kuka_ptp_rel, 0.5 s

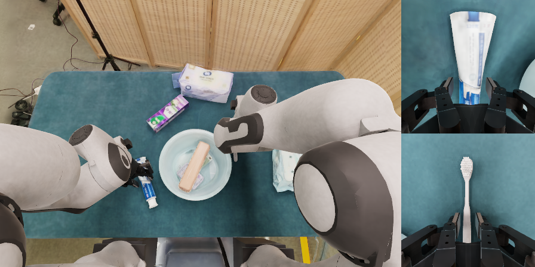R joints 3 21 8 -143 5 164 -42, 460 -152 25, 0 7 -100, 4 -100 -7, 24. L joints 3 3 -10 -166 -42 155 -37, 275 196 34, -18 -27 -95, 45 -88 17, 49. Camera 144 -17 859, 36 1 -93, 3 -100 0

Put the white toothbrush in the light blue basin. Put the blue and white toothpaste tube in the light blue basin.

R: PTP_REL {A1 -0.61, A2 -1.69, A3 0.52, A4 -0.32, A5 0.54, A6 -1.44, A7 -0.48}
R: GRIP(0.0)
L: PTP_REL {A1 0.51, A2 -2.48, A3 0.71, A4 -0.41, A5 2.55, A6 -2.12, A7 -1.59}
L: GRIP(0.3)
